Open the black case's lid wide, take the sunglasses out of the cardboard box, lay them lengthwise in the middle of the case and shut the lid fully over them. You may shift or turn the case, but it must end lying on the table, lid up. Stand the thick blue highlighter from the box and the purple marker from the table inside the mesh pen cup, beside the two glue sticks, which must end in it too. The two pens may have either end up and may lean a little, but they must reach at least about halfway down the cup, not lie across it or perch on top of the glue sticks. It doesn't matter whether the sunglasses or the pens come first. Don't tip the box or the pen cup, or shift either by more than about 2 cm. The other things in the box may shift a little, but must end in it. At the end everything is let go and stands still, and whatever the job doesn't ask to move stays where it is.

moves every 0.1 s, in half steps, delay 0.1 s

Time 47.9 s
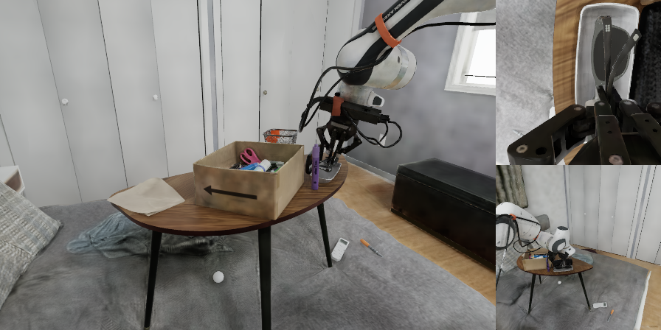C518 R559568456478597508412477541007e625457355

R496522498
R496520498
R498514497
R501508497
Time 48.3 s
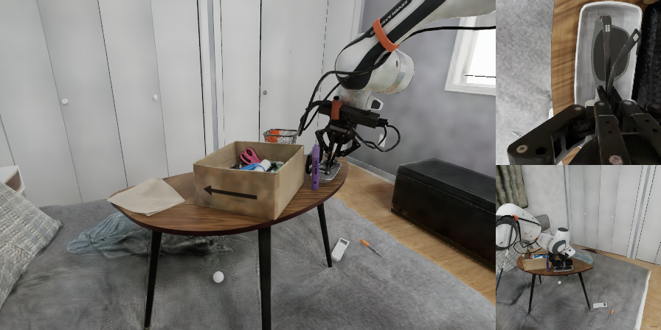C518 R559571456478597508412477541007e624458356

R501504497
R501502497
R501502497
R502504496
R507504495
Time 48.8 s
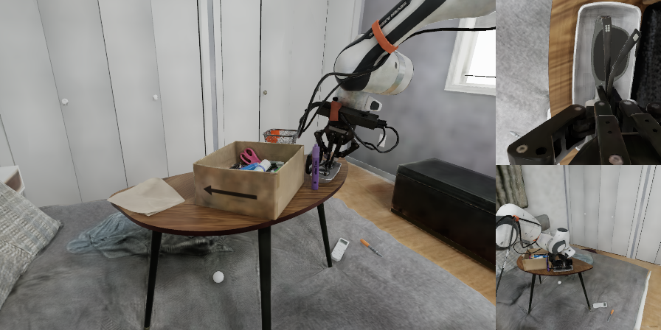C518 R558571456478597508411477540007e624458356

R508504497
R508500497
R506498498
R503496498
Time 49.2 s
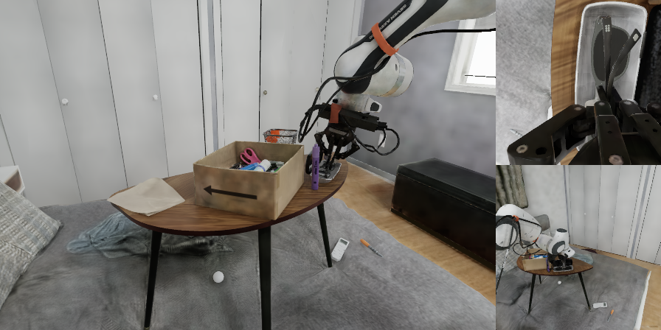C518 R558572456479597509411477539007e624458356

R501494497
R501496497
R501496497
hold
